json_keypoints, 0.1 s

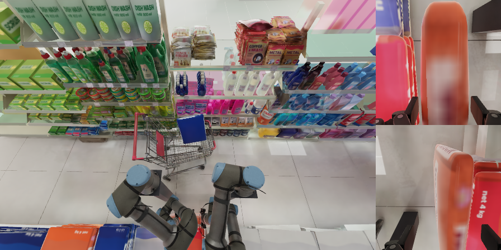R -199 -61 -857, 1 26 -97, -100 -1 -2, 88. L -225 154 -954, 10 -7 -99, 99 0 10, 70. Camera -178 13 740, 51 4 -86, 2 -100 -3
{"right": {"points": [-201.0, -91.9, -740.8, -145.6, -60.6, -855.8, -253.2, -61.3, -857.5]}, "left": {"points": [-237.2, 162.5, -834.5, -179.8, 154.7, -948.9, -269.7, 154.3, -958.3]}}

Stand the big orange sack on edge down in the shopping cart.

{"left": {"points": [-227.1, 163.7, -834.4, -171.2, 156.3, -949.7, -262.1, 155.7, -957.6]}}
